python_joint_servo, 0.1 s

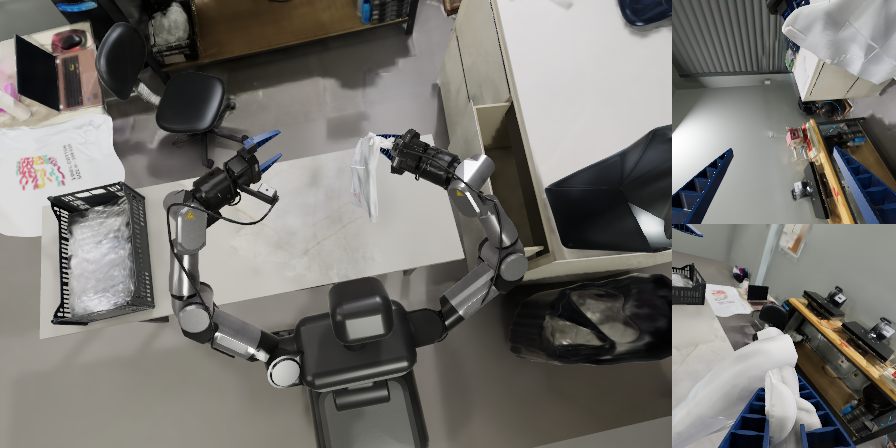R joints -97 -87 42 -86 62 -57 53, 512 -173 539, 68 67 -31, 72 -54 44, 18. L joints 51 144 100 -60 -24 -56 37, 509 100 630, 51 -84 -17, -9 15 -98, 101. Camera 11 -3 1570, 27 -1 -96, -18 -98 -4
right.servo_j([-1.690, -1.524, 0.728, -1.495, 1.080, -0.988, 0.919])
right.gripper.move(0.018)
left.servo_j([0.891, 2.507, 1.743, -1.048, -0.411, -0.982, 0.645])
left.gripper.move(0.101)

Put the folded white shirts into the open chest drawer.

right.servo_j([-1.514, -1.548, 0.567, -1.436, 1.072, -0.971, 0.900])
right.gripper.move(0.000)
